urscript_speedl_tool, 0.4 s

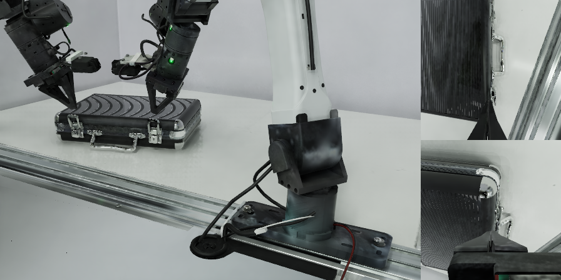R -111 221 856, -35 90 27, -17 22 -96, 0. L -300 221 890, 44 89 11, -20 22 -95, 0. Camera 318, 0 32 95, 100 -1 0

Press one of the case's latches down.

speedl(in_tool([0.004, -0.003, 0.027, 0.05, -0.02, -0.02]), a=5) # right
rq_move(255) # right
speedl(in_tool([-0.009, 0.007, 0.028, 0.02, 0.02, 0.00]), a=5) # left
rq_move(255) # left
